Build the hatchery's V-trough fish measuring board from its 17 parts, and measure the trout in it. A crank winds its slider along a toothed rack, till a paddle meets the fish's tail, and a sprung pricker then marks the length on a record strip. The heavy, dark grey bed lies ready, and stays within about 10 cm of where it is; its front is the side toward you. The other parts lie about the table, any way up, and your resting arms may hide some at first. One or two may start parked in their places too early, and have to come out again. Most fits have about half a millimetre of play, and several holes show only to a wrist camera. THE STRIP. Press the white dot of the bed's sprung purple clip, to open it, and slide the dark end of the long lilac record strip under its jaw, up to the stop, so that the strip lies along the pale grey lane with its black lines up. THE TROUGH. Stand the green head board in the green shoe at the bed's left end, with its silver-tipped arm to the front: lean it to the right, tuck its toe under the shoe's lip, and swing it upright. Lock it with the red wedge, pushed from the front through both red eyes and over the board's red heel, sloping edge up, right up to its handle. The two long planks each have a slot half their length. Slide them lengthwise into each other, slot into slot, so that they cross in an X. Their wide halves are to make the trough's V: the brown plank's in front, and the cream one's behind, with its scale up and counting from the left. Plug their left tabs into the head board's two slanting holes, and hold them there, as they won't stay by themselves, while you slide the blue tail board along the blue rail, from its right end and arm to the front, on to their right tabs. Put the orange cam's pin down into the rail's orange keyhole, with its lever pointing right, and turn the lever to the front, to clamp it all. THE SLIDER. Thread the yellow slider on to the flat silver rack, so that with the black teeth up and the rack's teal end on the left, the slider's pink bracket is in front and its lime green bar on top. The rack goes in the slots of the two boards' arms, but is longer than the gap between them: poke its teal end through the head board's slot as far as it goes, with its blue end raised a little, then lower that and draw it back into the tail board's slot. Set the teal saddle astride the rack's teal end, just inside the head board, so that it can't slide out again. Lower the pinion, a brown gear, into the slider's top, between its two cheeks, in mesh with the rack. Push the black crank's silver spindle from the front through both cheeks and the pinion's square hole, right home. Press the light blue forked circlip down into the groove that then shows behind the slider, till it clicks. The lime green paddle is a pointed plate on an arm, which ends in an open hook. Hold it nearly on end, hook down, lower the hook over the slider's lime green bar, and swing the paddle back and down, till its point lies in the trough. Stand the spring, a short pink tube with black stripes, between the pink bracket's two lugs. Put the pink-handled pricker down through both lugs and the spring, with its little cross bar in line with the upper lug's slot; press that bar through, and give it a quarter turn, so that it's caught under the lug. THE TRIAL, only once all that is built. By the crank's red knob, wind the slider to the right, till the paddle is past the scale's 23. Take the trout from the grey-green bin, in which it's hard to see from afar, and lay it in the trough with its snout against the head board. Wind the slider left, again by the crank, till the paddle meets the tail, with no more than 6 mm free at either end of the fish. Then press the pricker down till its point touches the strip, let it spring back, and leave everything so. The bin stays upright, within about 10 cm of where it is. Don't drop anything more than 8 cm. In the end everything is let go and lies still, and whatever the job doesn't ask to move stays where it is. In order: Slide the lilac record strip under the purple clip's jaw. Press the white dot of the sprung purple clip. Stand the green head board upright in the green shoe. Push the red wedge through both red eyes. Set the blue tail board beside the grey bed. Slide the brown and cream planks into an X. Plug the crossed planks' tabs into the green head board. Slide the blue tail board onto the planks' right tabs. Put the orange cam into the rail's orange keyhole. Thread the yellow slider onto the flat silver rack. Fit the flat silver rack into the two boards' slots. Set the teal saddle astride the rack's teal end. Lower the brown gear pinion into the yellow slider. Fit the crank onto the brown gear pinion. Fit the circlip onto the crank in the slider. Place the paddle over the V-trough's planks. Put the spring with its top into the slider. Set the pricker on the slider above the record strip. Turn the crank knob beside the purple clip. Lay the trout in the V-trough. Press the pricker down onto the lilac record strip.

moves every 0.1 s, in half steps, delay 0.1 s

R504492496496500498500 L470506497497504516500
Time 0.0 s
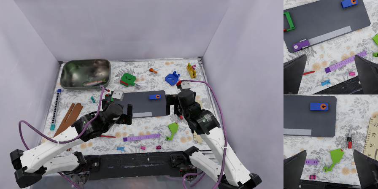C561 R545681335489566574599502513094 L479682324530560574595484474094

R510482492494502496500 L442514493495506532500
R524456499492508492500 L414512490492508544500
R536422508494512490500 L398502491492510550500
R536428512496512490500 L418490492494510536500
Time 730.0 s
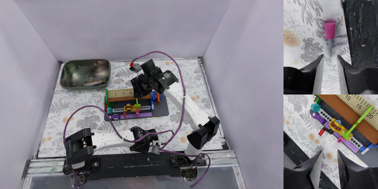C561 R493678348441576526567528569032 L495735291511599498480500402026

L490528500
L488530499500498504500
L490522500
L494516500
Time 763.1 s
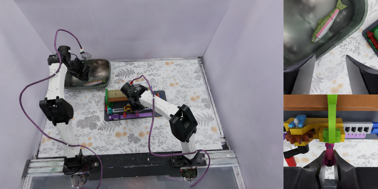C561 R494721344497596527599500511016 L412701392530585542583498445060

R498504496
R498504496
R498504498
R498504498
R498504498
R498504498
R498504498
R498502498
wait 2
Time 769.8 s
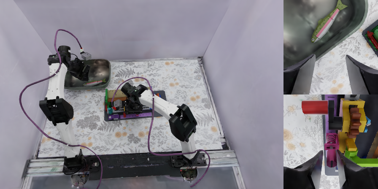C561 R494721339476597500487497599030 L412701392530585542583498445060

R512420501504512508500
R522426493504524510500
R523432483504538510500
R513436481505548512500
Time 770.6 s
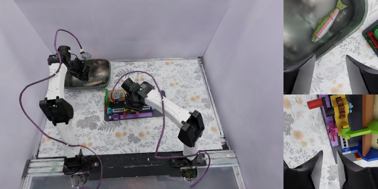C561 R493703337471595514514490599030 L412701392530585542583498445060

R450510498509560512500
R448510504509562512500
R448512506509562514500
R448512510509562514500
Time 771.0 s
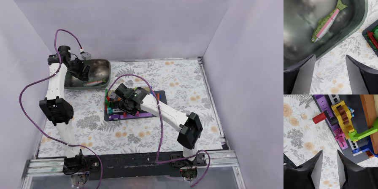C561 R486703333472593524538488592030 L412701392530585542583498445060

R451508512511560517500
R455498516513560519500
R463488516515560519500
R469484519515560521500
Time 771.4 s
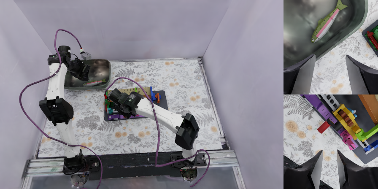C561 R481704332476591533560487579030 L412701392530585542583498445060

R477486519515560521500
R485492517515560521500
R489496518515560521500
R491502514517560521500
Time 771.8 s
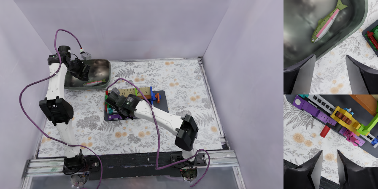C561 R478702332480588543578488561030 L412701392530585542583498445060

R493512512517560521500
R496522508517560521500
R494528508519560525500
R490528508521558525500
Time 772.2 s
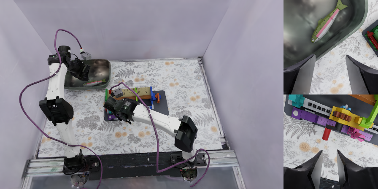C561 R477705331486585551591491540030 L412701392530585542583498445060

R489520512519546523500
R489510512517536519500
R493512514515526515500
R500516510514522511500
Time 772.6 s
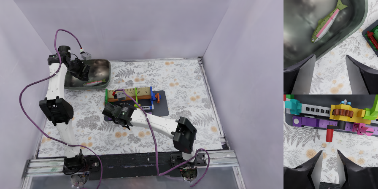C561 R476709330491581557598496522030 L412701392530585542583498445060

R500522506512518507500
R500518506512516507500
R498516506512514507500
R502522506510514504500
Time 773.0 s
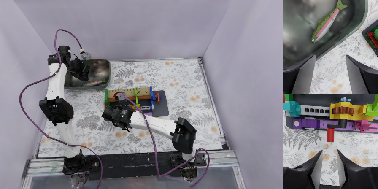C561 R475711329492580560599498516030 L412701392530585542583498445060

R504518508510512502500
R503512512510510502500
R503510514508508500500
R503510512508506500500
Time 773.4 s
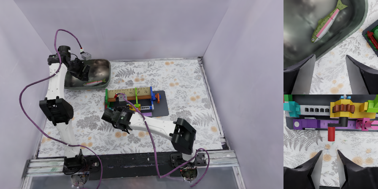C561 R475712329493579561599499513030 L412701392530585542583498445060

R505510512508506500500
R505512512508504498500
R504510510506504498500
R502504508
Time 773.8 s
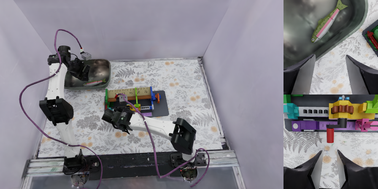C561 R476713329494578563599499511030 L412701392530585542583498445060

R500502506
R500504502
R502504500
R502506498
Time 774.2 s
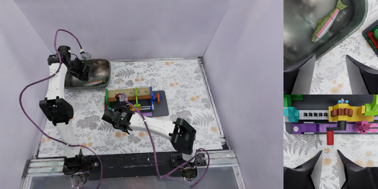C561 R475713330494576564599499510030 L412701392530585542583498445060

R502506498
R502506498
R502504498
R502504498
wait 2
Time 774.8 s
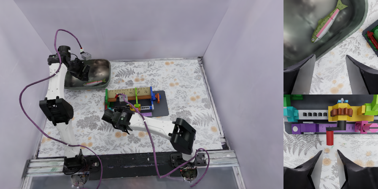C561 R476713330494576564599499510030 L412701392530585542583498445060

hold
R498506508
R497510518
R495516524500500500500
R491516524
R493512524
R493506518
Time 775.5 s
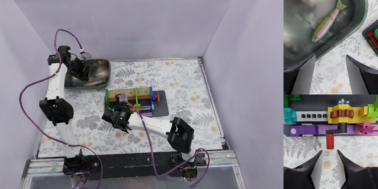C561 R475716332496577564600498509030 L412701392530585542583498445060

R495506516
R497508516
R499512518
R501514518
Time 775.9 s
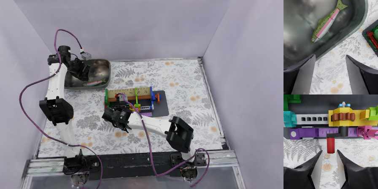C561 R475717334495576564600499509030 L412701392530585542583498445060

R499510514
R496504510
R494500506
R496498506
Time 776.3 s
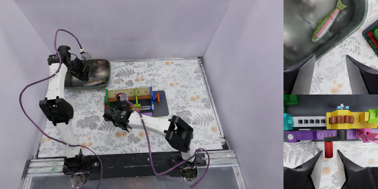C561 R475719335496576565600498509030 L412701392530585542583498445060

R496498504
R496498504
R496498504
R498498502
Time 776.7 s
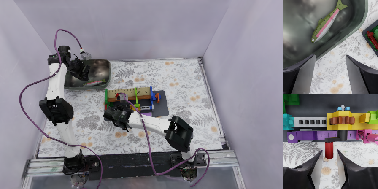C561 R475719335495576565600498509030 L412701392530585542583498445060

hold
hold
hold
hold
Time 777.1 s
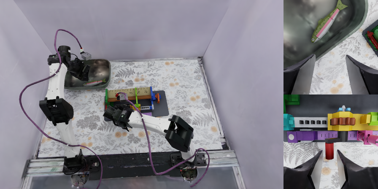C561 R475719335494577564599499510030 L412701392530585542583498445060

hold
R498498500500502500470
R500498500500502500470
R500498500500502500481
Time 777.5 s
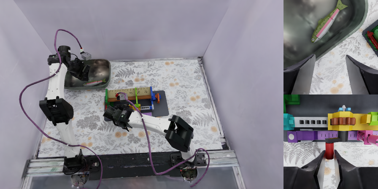C561 R475719335494577564599499510017 L412701392530585542583498445060

R500498500500502500486
R500498500500502500486
R500498500500502500486
R500494500
R502492500500498500490
R516484501
R530478503
R546474504
R562470507
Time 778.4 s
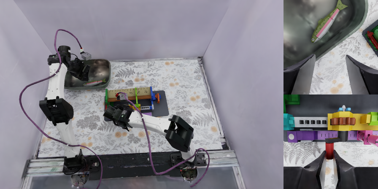C561 R476719336494577564599499510015 L412701392530585542583498445060

R574476507
R574484507
R572498507502496498490
R568506509
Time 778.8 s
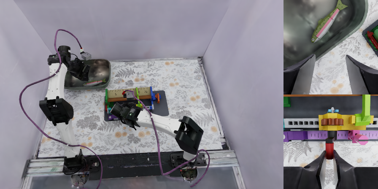C561 R485715337494577564600500510015 L412701392530585542583498445060

R562516509
R558522509
R548526508
R540528508502496504490
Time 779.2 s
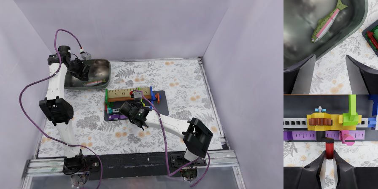C561 R495718338495577564600498509015 L412701392530585542583498445060

R524520505502496504490
R514516505502496506490
R506510502504496506490
R508512502504496508490
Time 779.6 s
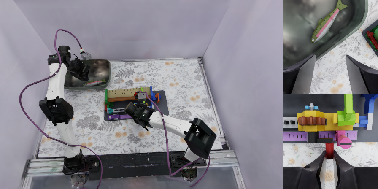C561 R500722338497577563600497509015 L412701392530585542583498445060

R506510502502496506490
R504508502502496506490
R502504500502496506490
R504508500504496506490
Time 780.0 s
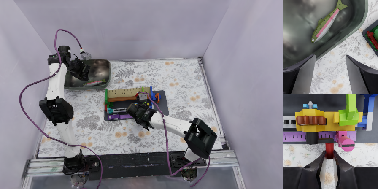C561 R502725338497577563600497509015 L412701392530585542583498445060

R504508498502496506490
R504506498
hold
R502498498
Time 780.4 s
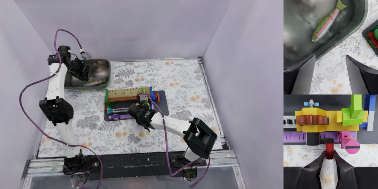C561 R502727338496577563600498509015 L412701392530585542583498445060

R502496498
R502494498
R502494498
R502496500
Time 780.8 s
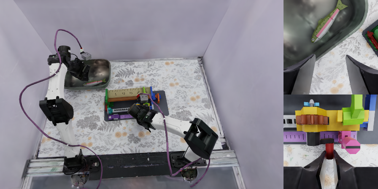C561 R502727338495577563600499510015 L412701392530585542583498445060

R500498500
hold
hold
hold
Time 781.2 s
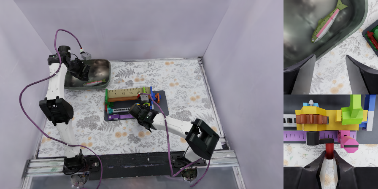C561 R503727338494577563599499511015 L412701392530585542583498445060

R498500502 L502508502502510504485
R498502502 L506514504504522508485
R500506502 L506524508505532512489
R500508500 L508534510505538514500
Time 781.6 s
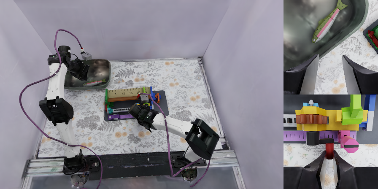C561 R503727338494577563599499511015 L411701392530585542581500442046

R500508500 L509544514503540516500
R502506500 L509552516503542516500
R502506500 L513560519501544514500
R502504500 L517558519503546514500
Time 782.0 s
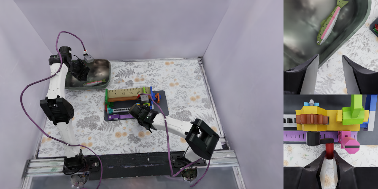C561 R503727338493577564599500511015 L411704393531586540571506430045

R502504500 L519558519503546514500
R502504500 L521554521505546514500
R502504500 L523558521503546512500
R502504500 L523562521503544512500
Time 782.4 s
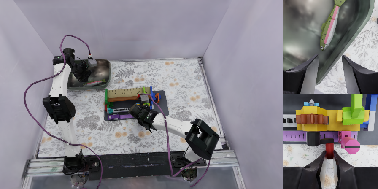C561 R502727338493577564599500511015 L411709395532588536557512418045

R502504500 L525566521502542510500
R502504500 L525560523504540510500
R502504500 L527556523504536508500
L527550523504530506500
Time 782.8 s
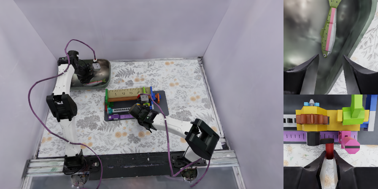C561 R502727338493577564599500511015 L413717397533589530541515410045

L525542523506524504500
L521530519504518504500
L521526517504514502500
L520530511500512502500
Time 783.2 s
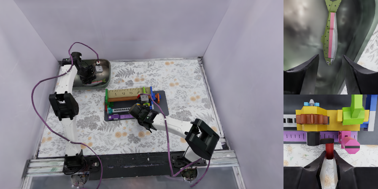C561 R502727338493577564599500511015 L414721400534589529533518407045

L522532511500510502500
L522534509498510500500
L522534509498508500500
L520534507498508500500
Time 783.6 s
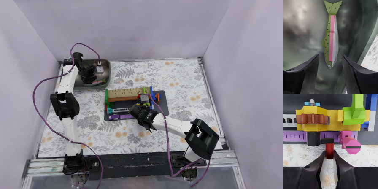C561 R502727338493577564599500511015 L415724401534590529531518407045

L518526507498508500500
L518520507500508500500
L518518503498506500500
L518516503498506500500
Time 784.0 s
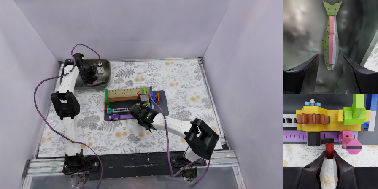C561 R502728338493577564599500511015 L415726401534590528530518406045

L518514503498506500500
L516514503498506500500
L514514503
L508508500
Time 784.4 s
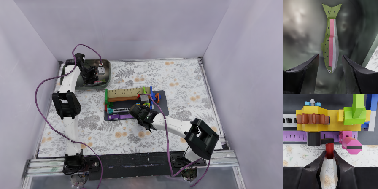C561 R502728338493577564599500511015 L417727402535590527529517406045

hold
L500496498
L500496496
L498498496
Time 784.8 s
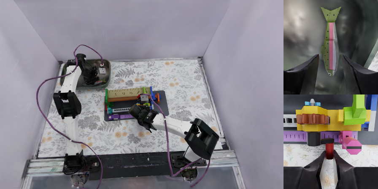C561 R502728338493577564599500511015 L417728402535590527527518405045

L500498496
L500498496
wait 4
L504504496496498498500
L510512492490498496500
L514518507492498496500
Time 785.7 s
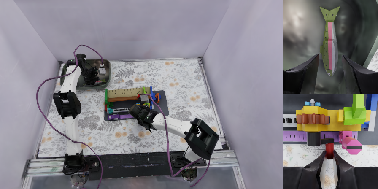C561 R502728338493577564599500511015 L417728402535590526527517405045

L515522519496498494500
L517530517496498494500
L520534507494496496500
L520530505496496496500
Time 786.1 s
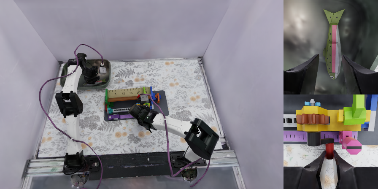C561 R503728338493577564599500511015 L418730404536590525527516405045

L520524507
L518528507
L514532505496496498500
L514536503494496498500
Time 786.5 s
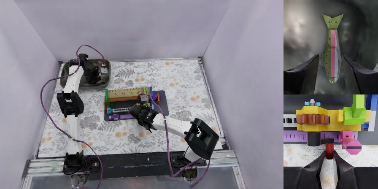C561 R503728338493577564599500511015 L420732404536590525527515405045

L514528505
L512524505
L510518506
L508514506
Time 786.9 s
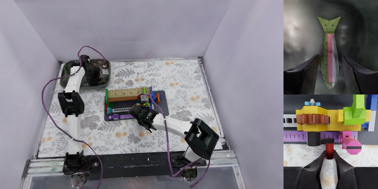C561 R503728338493577564599500511015 L421734404536590523527513405045

L506514506
L506514506
L506514506
L506514504
L506512502
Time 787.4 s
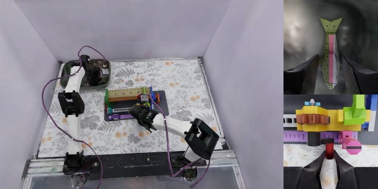C561 R503728338493577564599500511015 L421735405536590524528514405045

L504508502
hold
hold
L498496502
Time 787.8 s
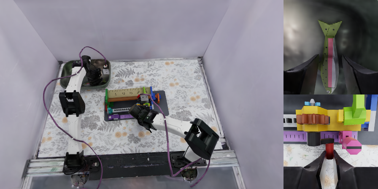C561 R503728338493577564599500511015 L422736405536590523529513405045

L498494502
L498494502
L498494502
L498496500
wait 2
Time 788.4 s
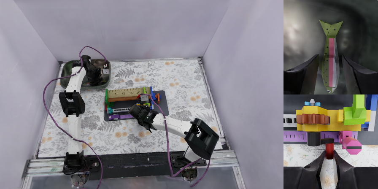C561 R503728338493577564599500511015 L422736405536590524529513405045

hold
L498500498500502500460
L500500498500502500460
L500500498500502500467
L500500498500500500469
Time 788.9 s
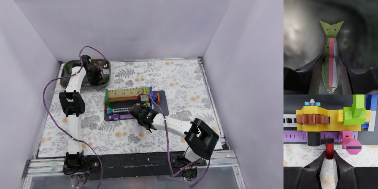C561 R503728338493577564599500511015 L422736405536590524529513405032

L500500498500500500469
L500500498500500500469
L500488502504500500490
L498478506508500502490
L500458502512500503490
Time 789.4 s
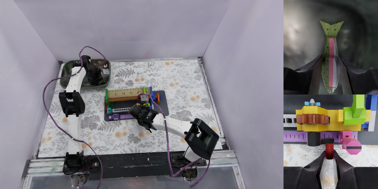C561 R503728338493577564599500511015 L422736405536590524529514405032

L500440498514500503490
L498442498512500503490
L498442506514500503490
L497448516514500503490
